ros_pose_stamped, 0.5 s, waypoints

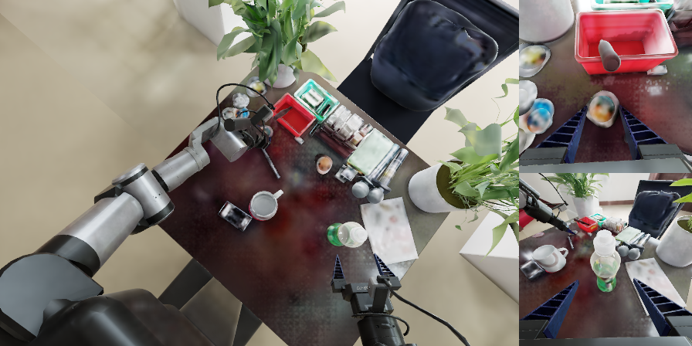R 402 -209 175, 64 58 -50, 67 -74 0, 103. L 569 263 11, 60 -7 -80, -11 -99 0, 60. Camera 278 38 932, 17 14 -97, 65 -76 0
right_pose: {position: {x: 0.4020, y: -0.2091, z: 0.1749}, orientation: {x: -0.808, y: -0.313, z: -0.465, w: 0.179}}
right_gripper: {position: 0.1032}
left_pose: {position: {x: 0.5690, y: 0.2629, z: 0.0115}, orientation: {x: 0.946, y: -0.050, z: 0.319, w: 0.018}}
left_gripper: {position: 0.0598}

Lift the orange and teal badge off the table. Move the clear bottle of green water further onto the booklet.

right_pose: {position: {x: 0.4414, y: -0.1710, z: 0.1445}, orientation: {x: -0.808, y: -0.311, z: -0.466, w: 0.180}}
right_gripper: {position: 0.1034}
left_pose: {position: {x: 0.5654, y: 0.2667, z: 0.0095}, orientation: {x: 0.948, y: -0.049, z: 0.313, w: 0.017}}
left_gripper: {position: 0.0595}
